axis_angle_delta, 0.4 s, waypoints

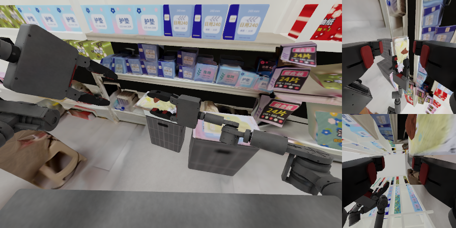R 695 129 612, 41 91 -5, -11 -1 -99, 106. L 616 313 752, 64 -27 -72, 64 -32 70, 106. Base. Camera 133 3 1046, 73 2 -68, 2 -100 0

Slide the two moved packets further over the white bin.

right position: -0.1 1.4 -0.6; rotation: -0.37 -0.92 0.11 1.8; gripper: 10.6
left position: 0.0 0.1 0.0; rotation: -0.39 0.23 0.89 0.1
base: 0.0 0.0 0.0
